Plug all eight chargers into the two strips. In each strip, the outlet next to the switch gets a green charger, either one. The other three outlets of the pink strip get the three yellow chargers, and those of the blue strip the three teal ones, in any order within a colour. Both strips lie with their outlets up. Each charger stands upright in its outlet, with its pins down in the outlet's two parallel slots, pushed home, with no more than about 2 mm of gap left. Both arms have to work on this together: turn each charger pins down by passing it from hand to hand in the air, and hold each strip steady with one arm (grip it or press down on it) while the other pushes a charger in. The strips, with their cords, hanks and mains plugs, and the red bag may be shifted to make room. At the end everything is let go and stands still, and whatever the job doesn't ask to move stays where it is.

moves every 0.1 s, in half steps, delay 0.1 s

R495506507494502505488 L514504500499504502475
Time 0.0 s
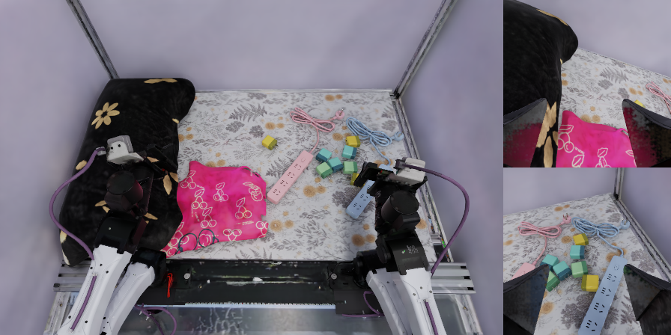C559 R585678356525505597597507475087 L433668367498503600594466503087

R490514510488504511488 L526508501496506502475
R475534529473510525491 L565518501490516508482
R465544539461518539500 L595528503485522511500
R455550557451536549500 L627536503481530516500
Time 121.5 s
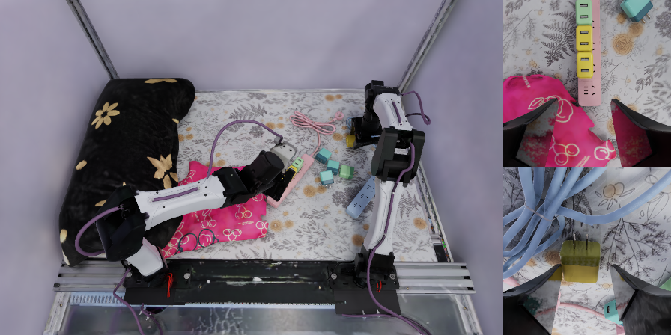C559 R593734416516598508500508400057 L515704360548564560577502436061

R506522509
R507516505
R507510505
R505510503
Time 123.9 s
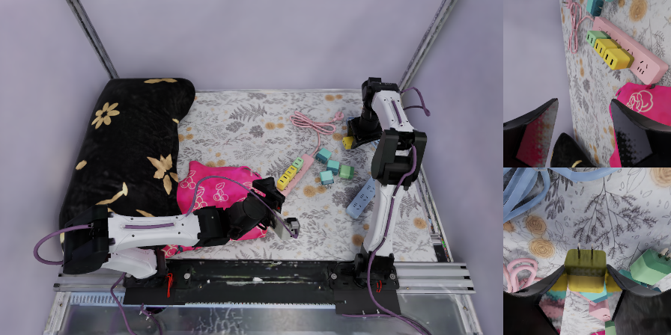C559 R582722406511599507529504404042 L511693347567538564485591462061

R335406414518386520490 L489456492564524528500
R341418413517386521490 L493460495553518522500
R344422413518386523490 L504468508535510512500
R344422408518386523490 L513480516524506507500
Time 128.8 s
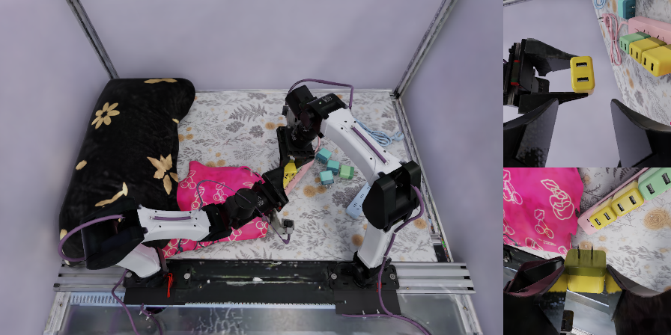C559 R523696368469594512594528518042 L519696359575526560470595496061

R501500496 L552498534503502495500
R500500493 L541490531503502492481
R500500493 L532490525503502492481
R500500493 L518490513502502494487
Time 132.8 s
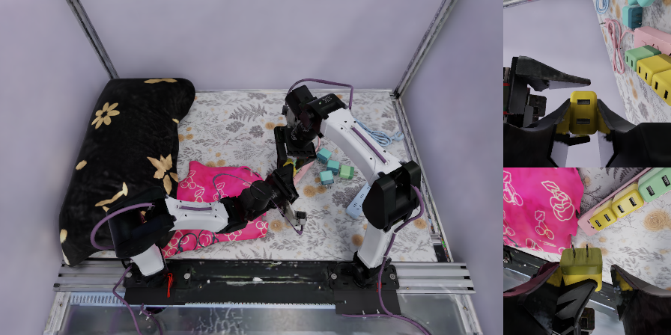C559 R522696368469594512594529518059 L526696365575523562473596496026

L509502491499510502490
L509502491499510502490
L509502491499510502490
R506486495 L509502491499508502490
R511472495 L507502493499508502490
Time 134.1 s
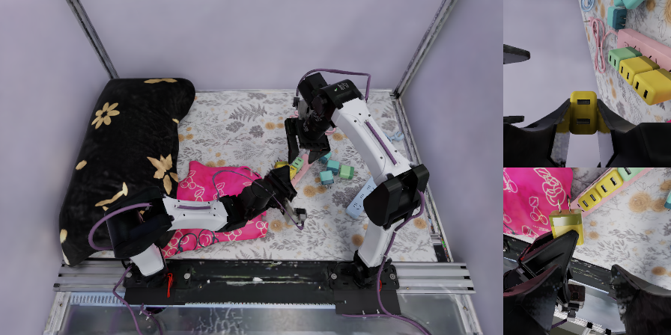C559 R532689370474596510596524517049 L523700366572530563484595472026

R560640659526504470460 L493512468415458440490
R561638664532502469478 L494522464413456439490
R554630650531502473483 L494526464412452438490
R547624635532502476500 L492526463413450436490
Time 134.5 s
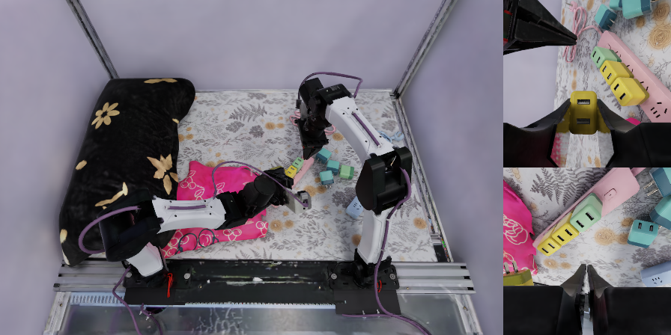C559 R541711387489598515598509517000 L520703364565538566523573435026

R533606606527502482500 L493522461415448436490
R522590584524502487500 L492520463419446434490
R515560566521502490500 L492518465423444436490
R511540557519502494500 L493520471427442437490
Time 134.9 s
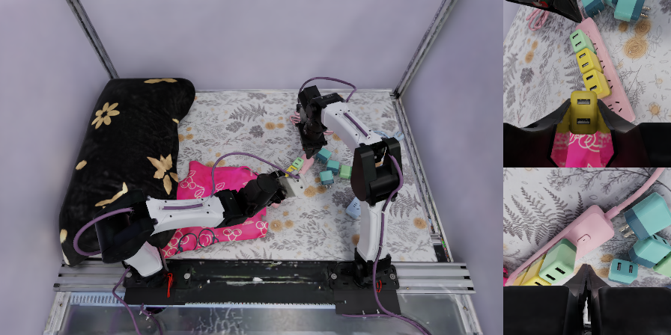C559 R543721393493598519598503518000 L518707360559545567554539426026

R509528550518502495500 L498520479440452446490
R511526544515504496500 L499524487452460454490
R511524540512504496500 L500528500470472469490
R511522537511504495500 L503536507482484480490
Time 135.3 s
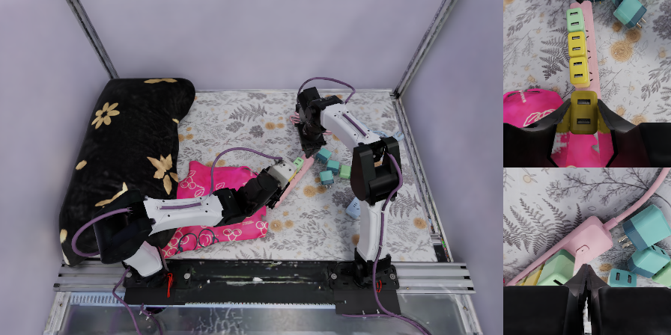C559 R543722394493598521598503519000 L517710359555549568576506435026

R511520537511504495500 L504544505491494491490
R511520537511504495500 L507550505495498497490
R509518536511504495500 L508548499
R505514528510502497500 L512536494
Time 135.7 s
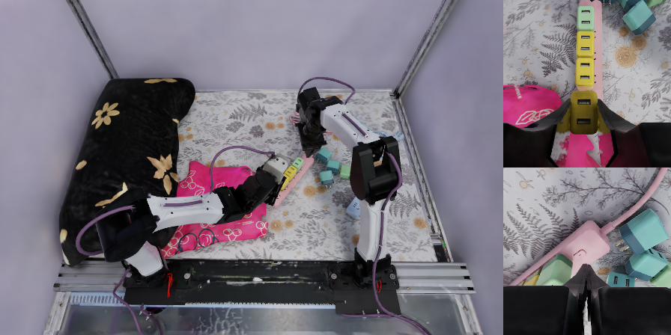C559 R544725397495597523599501517000 L516713362553549570579501439026

R501506520507500497500 L511526491498506499490
R498500510 L510522490498506499490
L510524490499506502490
L508526489499506502490
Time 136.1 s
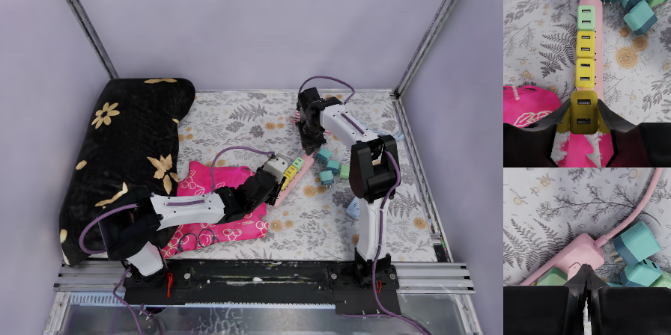C559 R545725399496596526599499517000 L516713362553548570579500439026

R497498498 L509526487499506502490
R497498498 L506524487498506503490
R497498498 L507514490
L506502495
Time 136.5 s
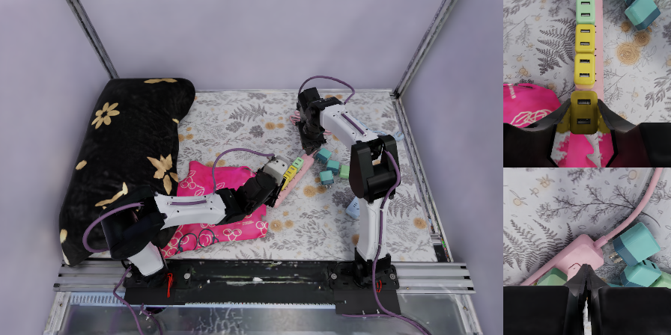C559 R545725399496596526599499517000 L516716362553550568579500438026

L505498496
L505498496
L502500497
hold
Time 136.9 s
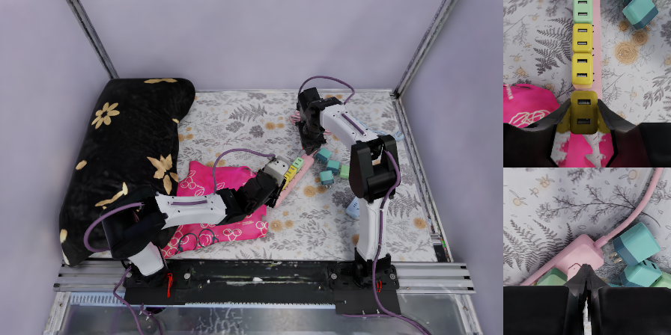C559 R545725399496596526599499517000 L517716361554549568578500438026

hold
hold
hold
hold
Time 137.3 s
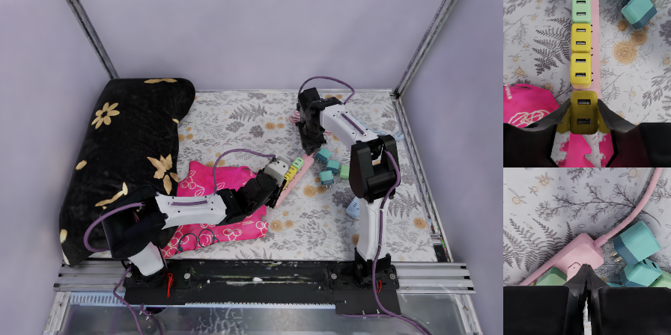C559 R545725399496597526599499517000 L517716361554549568578500438026

hold
R499498502
R499502502 L499502502
R499506502 L500504503
R499518502 L500508507
R499528502 L498510510
R498540499499500502500 L499508512
R500550493 L498506513
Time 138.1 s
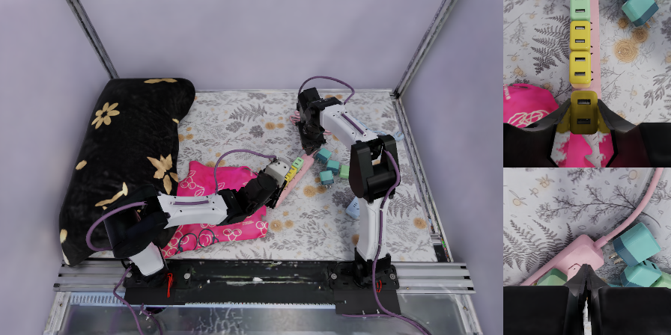C559 R545727400496596526599499517000 L517718361555550567577501437026

R503552485493500500500 L498504510
R503548482493500500500 L495504511
R502536487 L493502510
R502528487 L493502510
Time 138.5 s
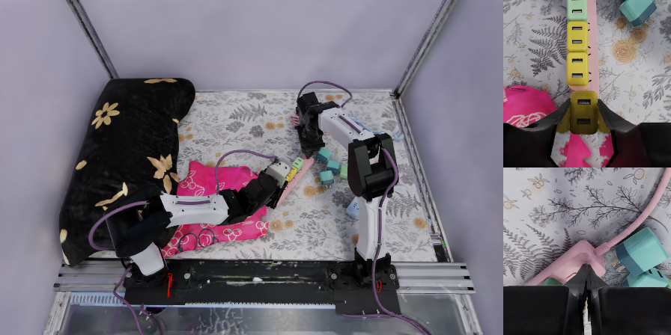C559 R545731399497597524599499517000 L518718361555550567577501436026

R502526487 L493502510
R500526486 L493502510
R500526486 L493502510
R500526486 L497502505
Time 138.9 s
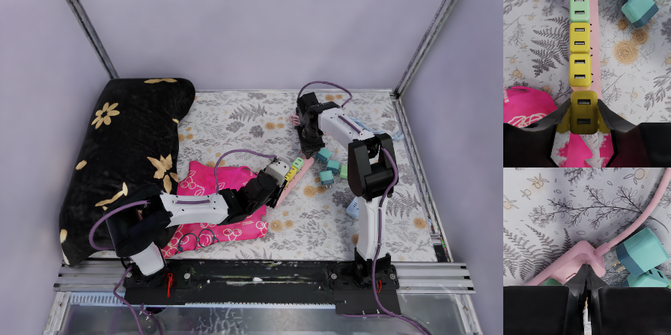C559 R545731399497597524599499517000 L517718362555550568578501437026

R502526487
R502526487
R502526487
R500526486
R500526486 L501498498505500496490
R500526486 L500498500510500492490
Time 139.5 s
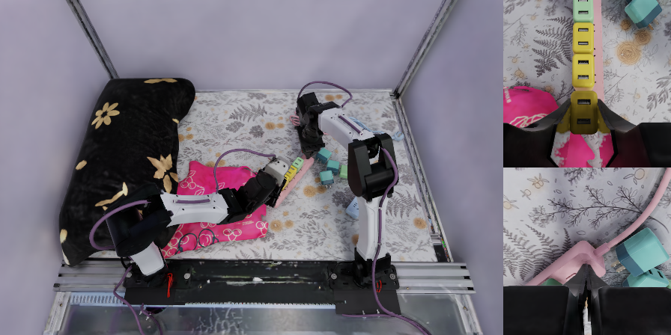C559 R545731399497597525599499517000 L517718363555549568578500437026

R502526487 L500496500515500489490
R502526487 L502490504520498485490
R502526487 L505482506519498484490
R500526486 L507484505515498489490
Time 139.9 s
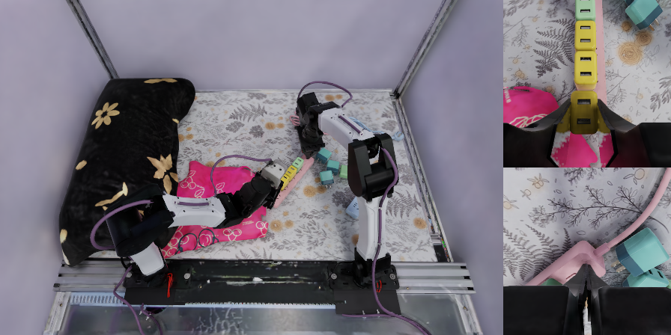C559 R545731399497597525599499517000 L516720363557542570577501437027

R500526486 L508486506510498492490
R500526486 L507486507507498493490
R500526486 L505488503505498496490
R500526486 L502490501
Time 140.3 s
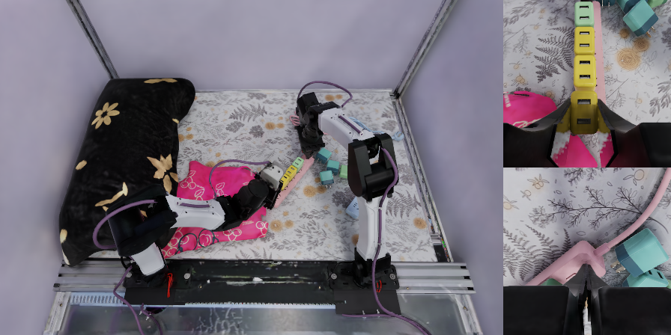C559 R545731399497597525599499517000 L517719363558538572578500437027

R500526486 L500492500
R502526487 L500496500
R502526487 L501496498
R502526487
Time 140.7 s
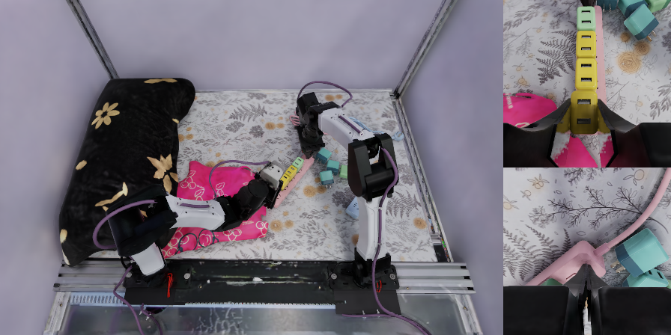C559 R545731399497597525599499517000 L517718364558537573578501438027

R500526486
R500526486
R500526486
R500526486
R500526486 L502498501
R500526486
R502526487 L505502503
R500526486 L507504505
R500526486 L508506506
R500526486 L511508508
R502526487 L511512508
R502526487 L511510508
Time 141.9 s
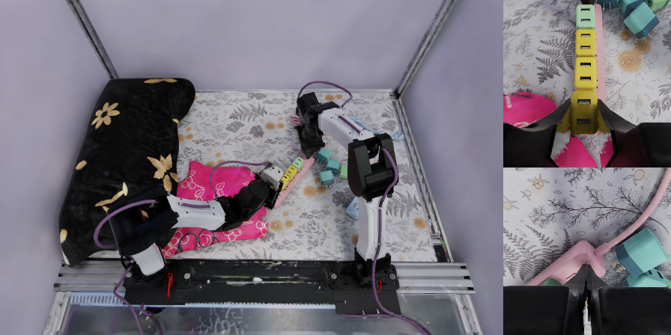C559 R545731399497597525599499517000 L517719363558538572578501437027

R500526486 L510512507
R500526486 L507520505499500502490
R500526486 L498534499495500507490
R500526486 L490544493493502510490
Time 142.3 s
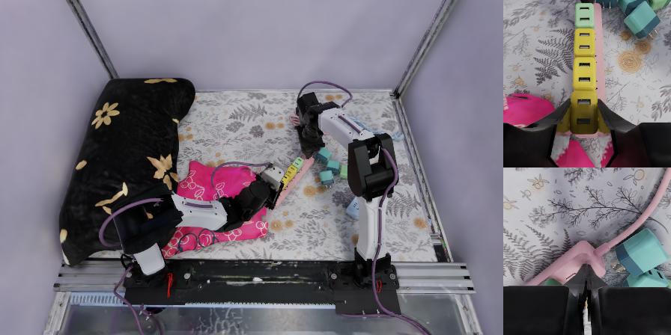C559 R545731399497597525599499517000 L517721364558538573578501438027

R500526486 L478564487489502519490
R500526486 L466586479484502526490
R502526487 L448614466478504538490
R502526487 L431638456471504548490
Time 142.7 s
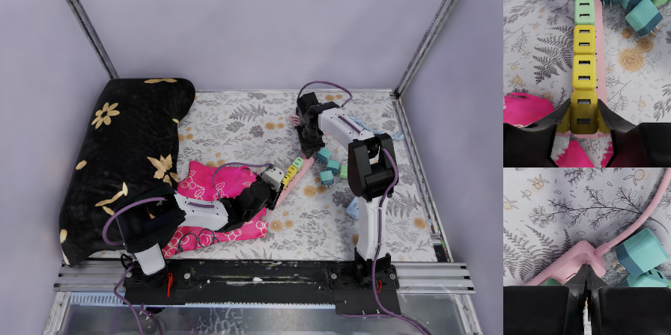C559 R545731399497597525599499517000 L517722364558538573578501438027

R502526487 L409666441463504560490
R500526486 L386694430456504574490
R500526486 L365716418450506585490
R500526486 L342738404442506596490
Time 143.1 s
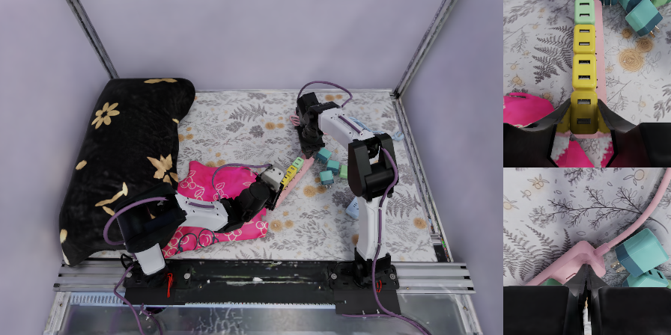C559 R545731399497597525599499517000 L517722364558537573578501437027

R500526486 L334744399440506600490
R500526486 L328746394439506601490
R502526487 L357706412448504585490
R502526487 L384672429458504571490
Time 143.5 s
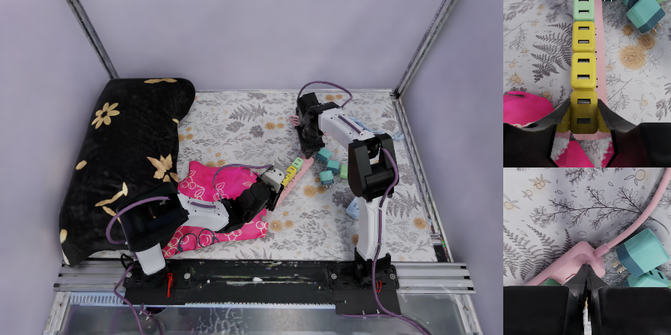C559 R545731399496597525598500517000 L517723364557538572578502437027

R502526487493500500500 L423622453471502548490
R502526487493500500500 L460572477484502526490
R502526487493500500500 L473550486489500516490
R502526487493500500500 L491524496495500507490
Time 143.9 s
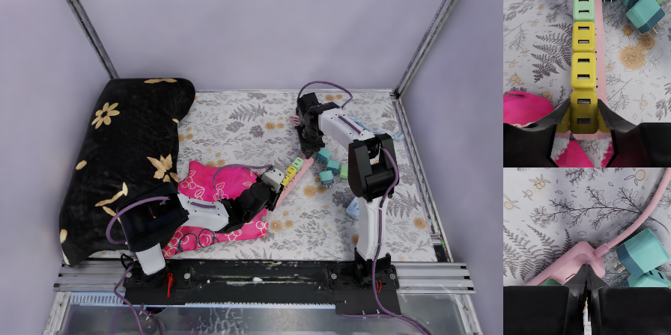C559 R545731399496597525598500517000 L517723364557538573578502438027

R502526487494500498500 L491524496495500507490
R502526487494500498500 L493522495495500507490
R502526487494500498500 L493524495495500507490
R503526485493502500500 L493524495495500507490
R505526486493502500500 L493524495495500507490
R504526488493502500500 L493522495495500507490
R502526487493500500500 L493524495495500507490
R502526487493500500500 L493522495495500507490
R502526487493500500500 L493522495495500507490
R502526487494500498500 L493522495495500507490
R502526487494500498500 L493522495495502507490
R504524488 L493520495497502505536
R502522490 L495518497497502505536
R503512492496502499500 L495510497498500503533
R501504496497500500500 L500488500
R502486497499502502500 L504456501504500491500
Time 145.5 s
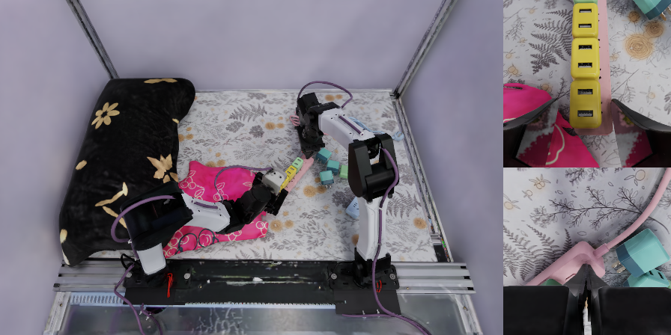C559 R545731399496597525598500517000 L516728363555542572578504438061

R504466498 L506438499505500489500
R524446487500512500500 L495414487505500489500
R544430479502522501500 L487390474505500489500
R586428460502540501540 L476376461506500487500
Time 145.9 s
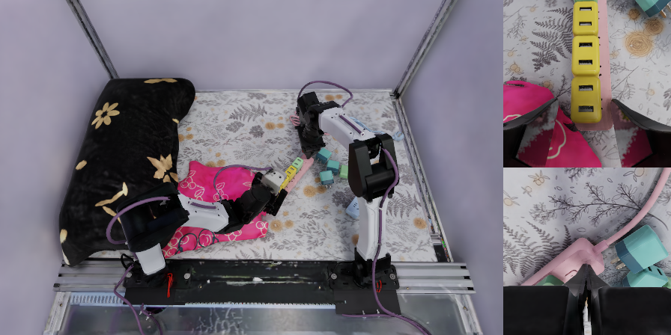C559 R547728397497597523599500514003 L515721360557541571577503437061

R621422443504556501540 L463380452505498489500
R649432423504570501540 L459412457503496495500
R657446415503576500525 L458440463
R656460414501580498521 L469468481
